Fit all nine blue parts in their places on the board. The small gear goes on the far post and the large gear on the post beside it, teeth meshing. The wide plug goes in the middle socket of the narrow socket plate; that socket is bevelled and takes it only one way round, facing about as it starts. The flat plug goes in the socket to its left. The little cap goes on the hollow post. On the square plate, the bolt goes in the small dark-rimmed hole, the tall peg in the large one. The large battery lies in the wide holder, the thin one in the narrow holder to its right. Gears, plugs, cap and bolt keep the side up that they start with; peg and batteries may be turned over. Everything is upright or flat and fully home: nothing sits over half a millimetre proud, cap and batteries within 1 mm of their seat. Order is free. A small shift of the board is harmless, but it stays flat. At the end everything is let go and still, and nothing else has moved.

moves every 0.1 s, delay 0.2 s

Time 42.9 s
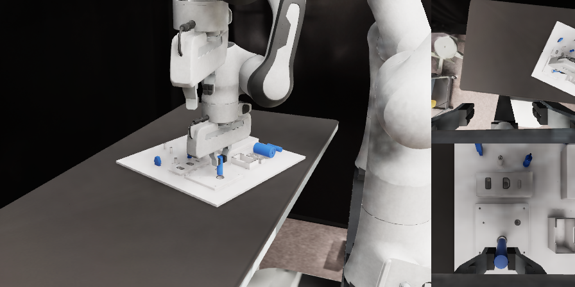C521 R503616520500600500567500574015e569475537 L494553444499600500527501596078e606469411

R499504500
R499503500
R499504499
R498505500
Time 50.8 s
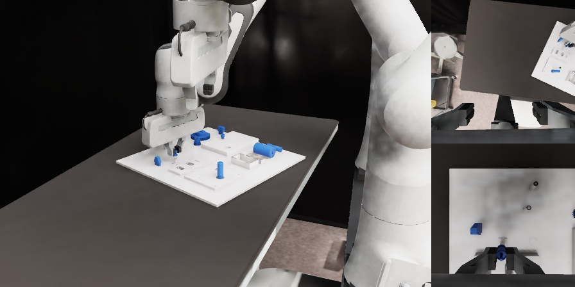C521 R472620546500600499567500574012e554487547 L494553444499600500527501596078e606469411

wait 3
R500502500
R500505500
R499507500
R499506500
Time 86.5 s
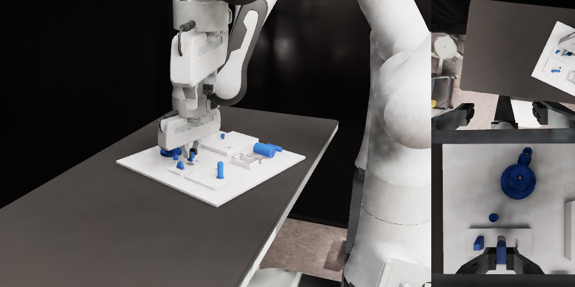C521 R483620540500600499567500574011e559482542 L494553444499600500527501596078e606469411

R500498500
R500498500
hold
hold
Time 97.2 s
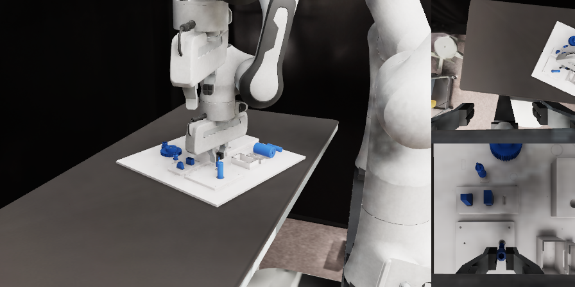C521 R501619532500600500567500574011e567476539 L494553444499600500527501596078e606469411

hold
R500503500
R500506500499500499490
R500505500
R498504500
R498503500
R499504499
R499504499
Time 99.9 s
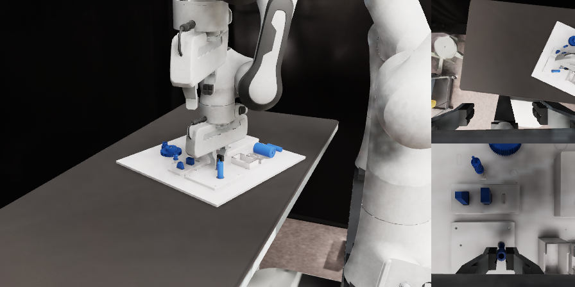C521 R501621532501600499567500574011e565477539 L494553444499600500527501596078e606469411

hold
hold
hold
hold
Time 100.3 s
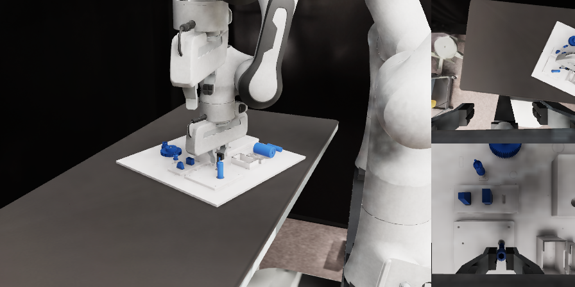C521 R501620532501600499567500574011e566476539 L494553444499600500527501596078e606469411

hold
hold
hold
hold
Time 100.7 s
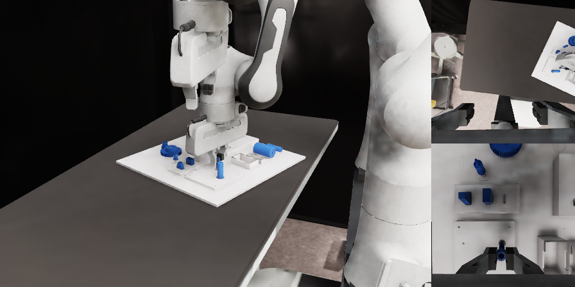C521 R501620531501600499567500574011e566477539 L494553444499600500527501596078e606469411

hold
R500501501
R500502501
R499503500
R499503500
R500503500
R501503500
R501504500
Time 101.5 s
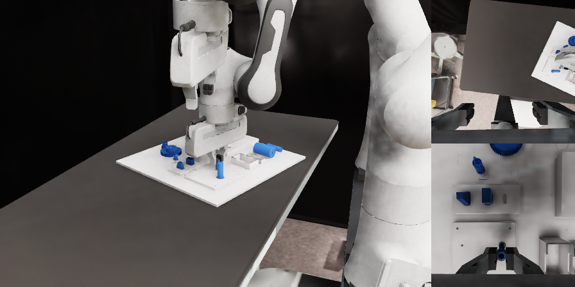C521 R501621531501600499567500574011e565477539 L494553444499600500527501596078e606469411

R501505500
R501505500
R501505500
R501505500
R501505500
R501505500
R501505500
R501505500
R501505500
R501505500
R501505500
R501505500
R501505500
R501505500
R501500500
R501495500
R501495500
R501496500
R502499500
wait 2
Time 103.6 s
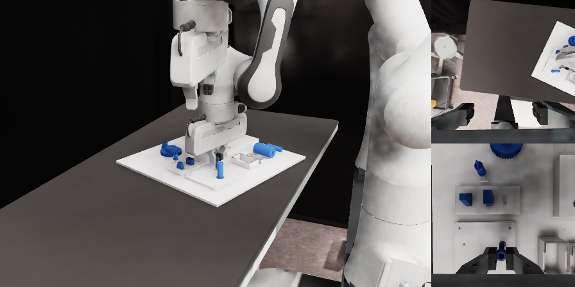C521 R501620531501600499567500574011e566477539 L494553444499600500527501596078e606469411

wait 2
R500501500
R500502500
R500503500
R500504500
R500505500
R499504500
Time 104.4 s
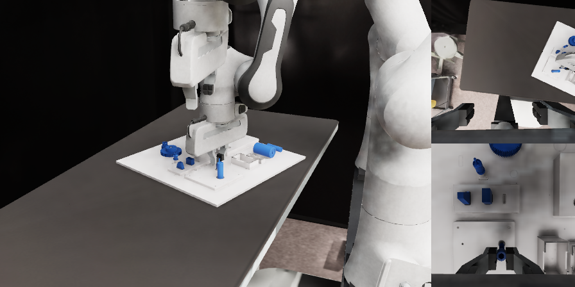C521 R501620531501600499567500574011e566477539 L494553444499600500527501596078e606469411

R499504500
R499505500
R499505500
R499505500
R499505500
R499505500
R499505500
R499505500
R499505500
R499505500
R499505500
R499505500
R499505500
R499505500
R499505500
R499500500
R499495500
R499495500
R500497500
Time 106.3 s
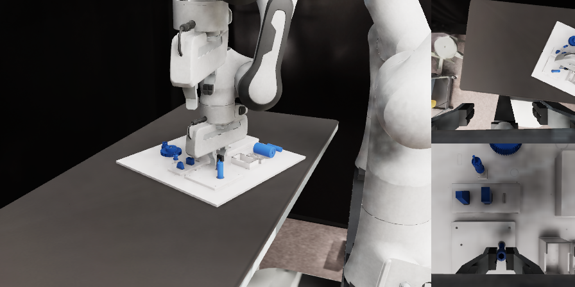C521 R501621531501600499567500574011e565477539 L494553444499600500527501596078e606469411

hold
hold
hold
hold
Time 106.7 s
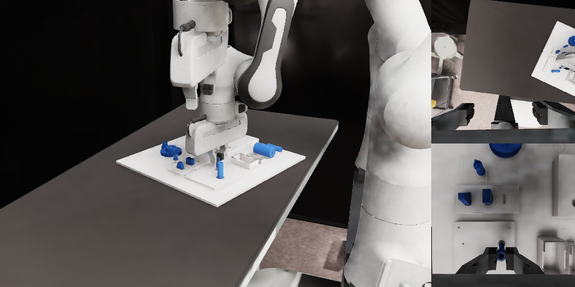C521 R501620532501600499567500574011e566477539 L494553444499600500527501596078e606469411

R500501500
R500502500
R500503500
R499504500
R499504500
R500503500
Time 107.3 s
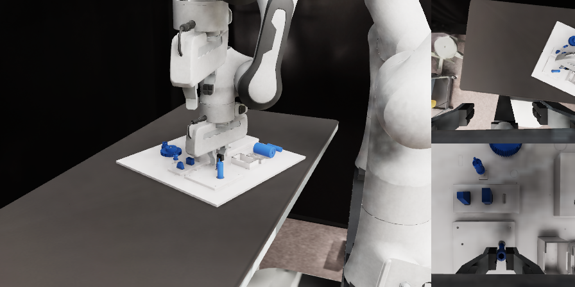C521 R501621531501600499567500574011e566477539 L494553444499600500527501596078e606469411

R500504500
R500504500
R500502500
hold
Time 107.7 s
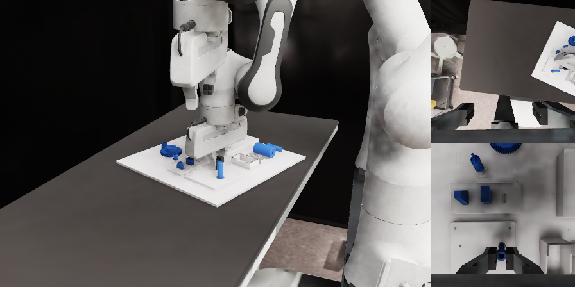C521 R501622531501600499567500574011e564478539 L494553444499600500527501596078e606469411

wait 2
R500501500
R500502500
R500503500
R500504500
R500503500
hold
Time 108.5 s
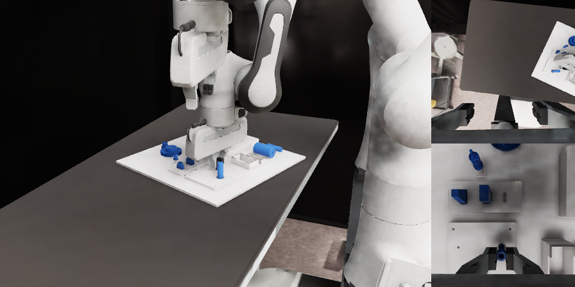C521 R501623531501600499567500574011e564478539 L494553444499600500527501596078e606469411

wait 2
R500501500501500501517
R500501500501500501517
R500501500500500500517
hold
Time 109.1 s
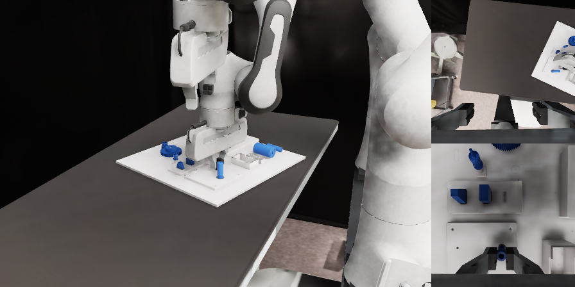C521 R501623531500600499567500574019e563479539 L494553444499600500527501596078e606469411

R499498501
hold
hold
hold
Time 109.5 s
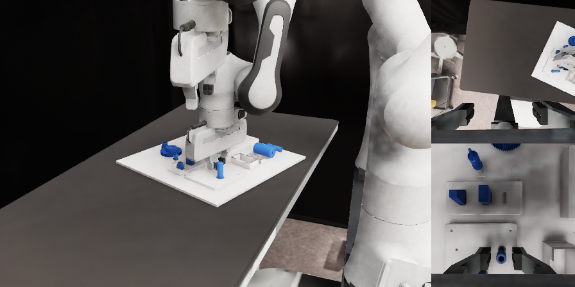C521 R501624532501600499567500574029e563479539 L494553444499600500527501596078e606469411

hold
hold
R502489502500498500538
R504479503500497500538
R515466514500485500525
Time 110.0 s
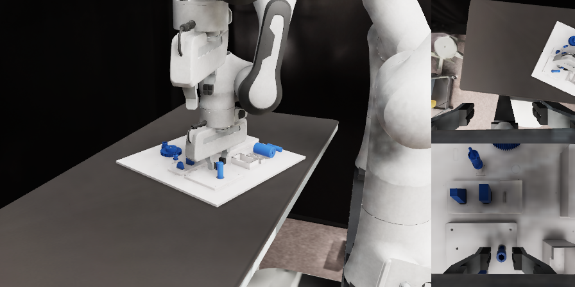C521 R501623531501600499567500575035e565478539 L494553444499600500527501596078e606469411

R526461523500473500500
R537469535500466500500
R540478537500462501500
R540492535500460500500
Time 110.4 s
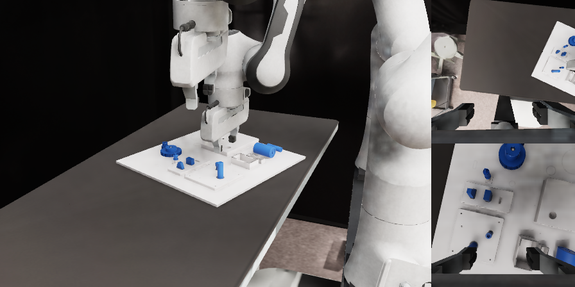C521 R508610538501600500542500591067e578470541 L494553444499600500527501596078e606469411

R539496536500459501500
R540502537500459501500
R541507539499458501500
R540517538499459500500
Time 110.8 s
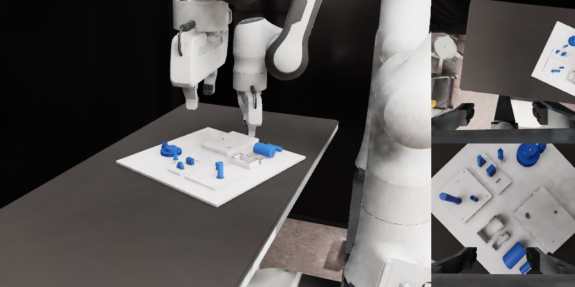C521 R525606553501600500485500599067e592465543 L494553444499600500527501596078e606469411

R538524538500460501500
R529531529500470501500
R520534520500480501500
R506526508500491500500
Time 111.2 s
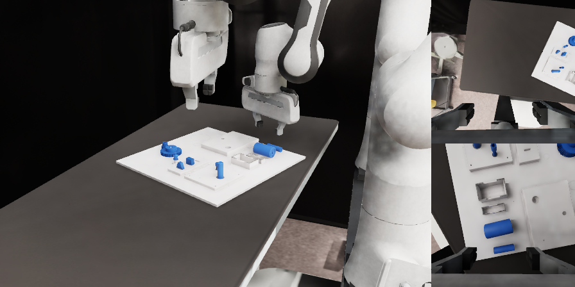C521 R540612566500600500437500577067e592465547 L494553444499600500527501596078e606469411

R499516503500497500500
R497506500
R499502500
hold
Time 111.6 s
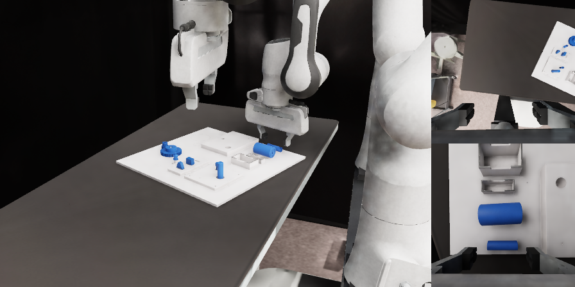C521 R543622570500600500427501568067e581470554 L494553444499600500527501596078e606469411

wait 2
R500503501
R500506501
R500507501
R499507501
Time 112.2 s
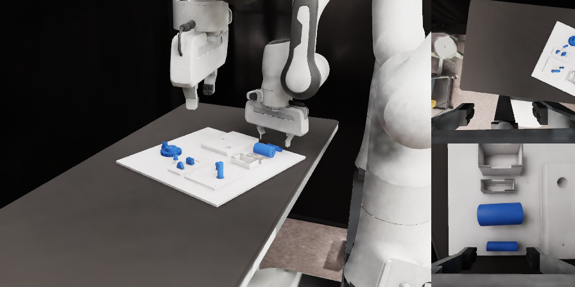C521 R543622570500600500426500568067e580471554 L494553444499600500527501596078e606469411

R499506501
R499505500
R499504500
R499502500500500500460
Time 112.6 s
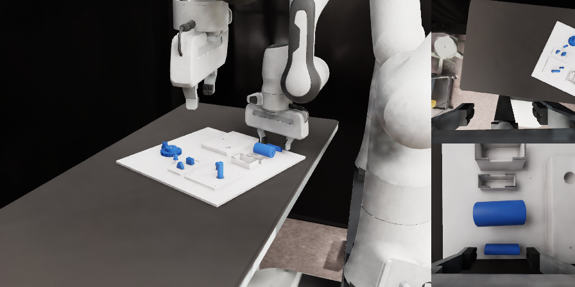C521 R543625570500600500426500568067e577472556 L494553444499600500527501596078e606469411

R499501500500500500460
R499501500500500500460
R500501500500500500460
R500501500500500500460
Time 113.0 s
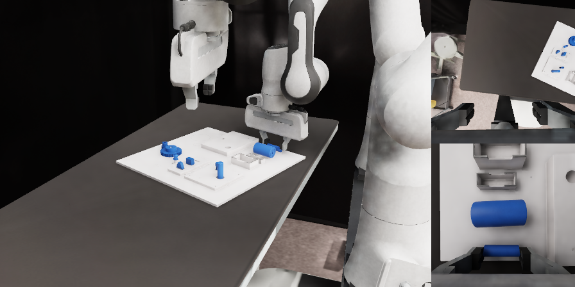C521 R543625570500600500426500568047e576473556 L494553444499600500527501596078e606469411

R500501500500500500460
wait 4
R500496500
R500492500
R497482497
R496474493
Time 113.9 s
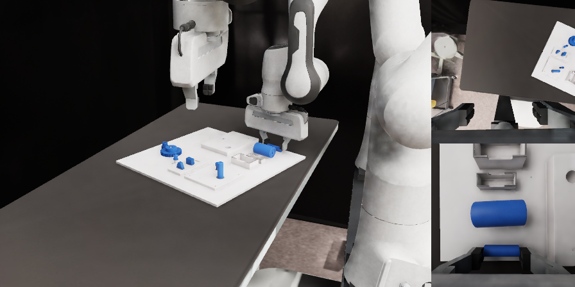C521 R543625570500600500426500568047e577472555 L494553444499600500527501596078e606469411

R485473479
R477476467
R472490462
R474500467500499500490
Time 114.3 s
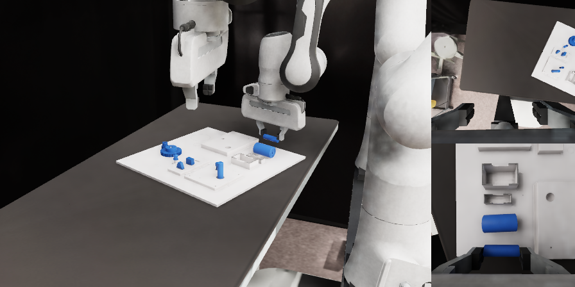C521 R539616565500600500426500568047e586467549 L494553444499600500527501596078e606469411

R482512478
R486516483
R493513492
R496509497
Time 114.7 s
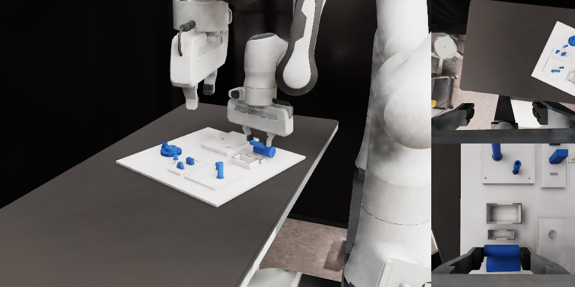C521 R529617552500600500426500567047e582468546 L494553444499600500527501596078e606469411

R499503501
hold
hold
hold
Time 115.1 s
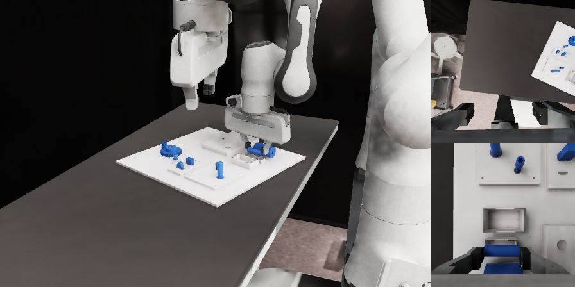C521 R528621551500600500426500567047e576471546 L494553444499600500527501596078e606469411

hold
R500502499
R501505500
R500506500
R499505500
R499504500
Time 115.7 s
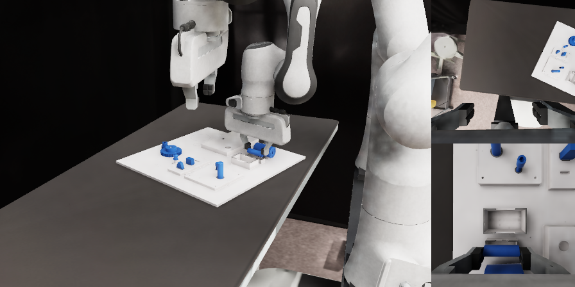C521 R528621551500600500426500567047e575471546 L494553444499600500527501596078e606469411

R499503500
R499505501
R499505500
R500505500
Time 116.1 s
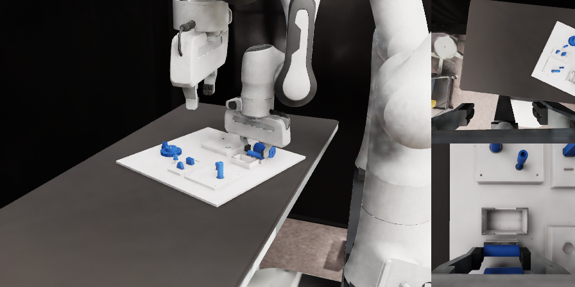C521 R528623551500600500426500567047e573472546 L494553444499600500527501596078e606469411

R499504500
R499502500
hold
hold
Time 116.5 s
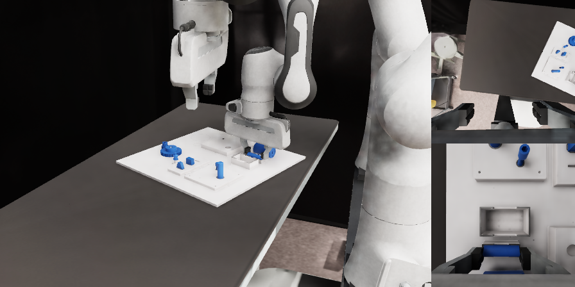C521 R528624551500600500426500567047e572473546 L494553444499600500527501596078e606469411

hold
R499501500500500500515
R499500500500500500515
R500500500500500500515
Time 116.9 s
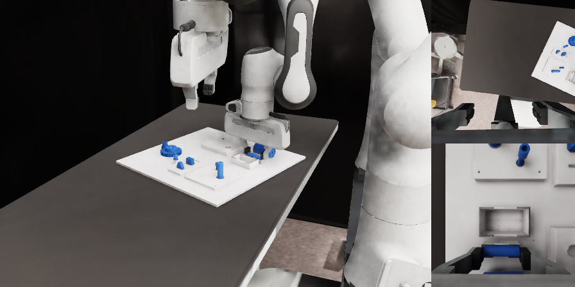C521 R528624551500600500426500567047e571474546 L494553444499600500527501596078e606469411

hold
hold
hold
hold
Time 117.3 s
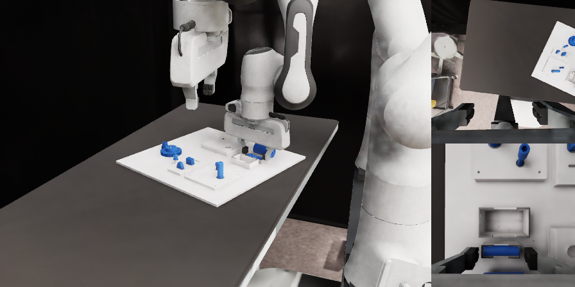C521 R528625551500600500426500567062e572473546 L494553444499600500527501596078e606469411

R500495500
R500490500
R505481506500500500516
R510476511500499500516
R516482519500498500509
R519491522500497499500
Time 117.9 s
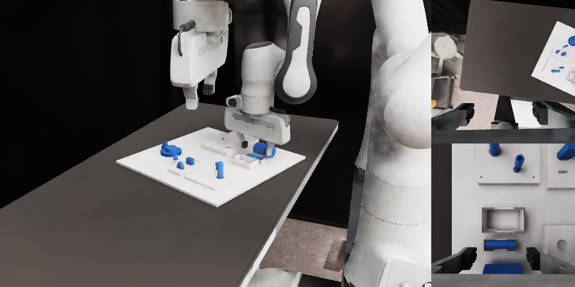C521 R528620552500600500426500567073e577471546 L494553444499600500527501596078e606469411

R514502516
R507505509
R502504502
R501503501
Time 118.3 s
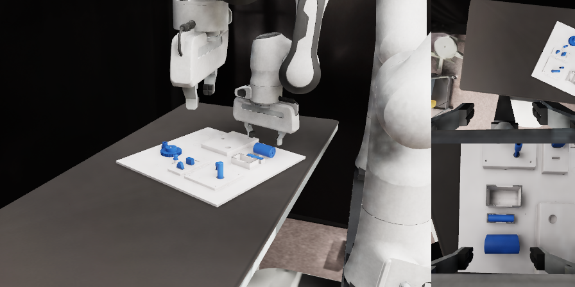C521 R535616560500600500424500565077e584468548 L494553444499600500527501596078e606469411

hold
hold
hold
R500503500
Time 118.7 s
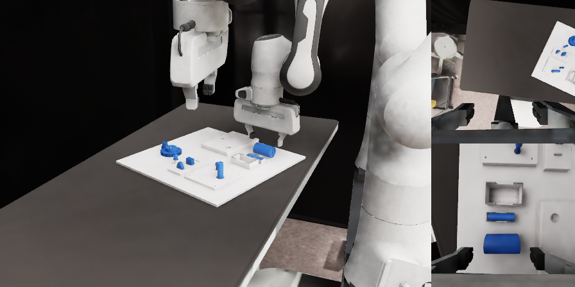C521 R535617560500600500424500565077e583468549 L494553444499600500527501596078e606469411

R500507500
R500509500
R499506500
R499504500
R500505500
R500506499
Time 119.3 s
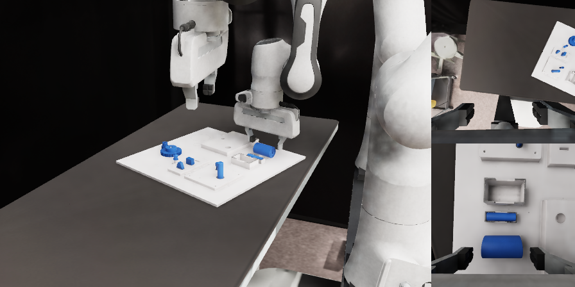C521 R535620560500600500424500565077e579470550 L494553444499600500527501596078e606469411

R499505500
R499503500
R500502500500500500460
R500501500500500500460
